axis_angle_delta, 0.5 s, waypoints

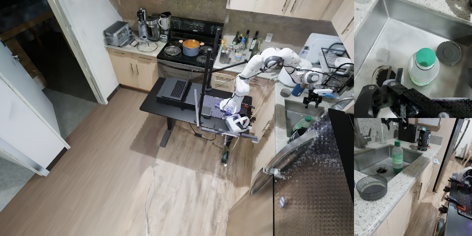R 629 -45 177, 22 -54 -81, -93 -37 -1, 88. Camera -202 -1420 1326, -19 61 -77, 95 30 0

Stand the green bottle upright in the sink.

position: -0.7 0.8 0.5; rotation: 0.50 0.71 -0.50 1.4; gripper: 8.8
